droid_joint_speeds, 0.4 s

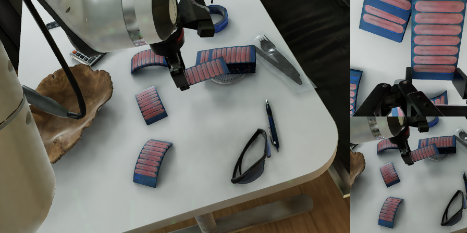R joints -5 23 9 -130 -7 155 -102, 538 43 69, 2 -2 -100, -93 -37 -1, 56. Camera -17 -219 717, 54 31 -78, 18 -95 -25

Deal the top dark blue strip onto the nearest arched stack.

[-0.02, -0.21, 0.08, -0.42, -0.16, 0.26, -0.25, 0.49]
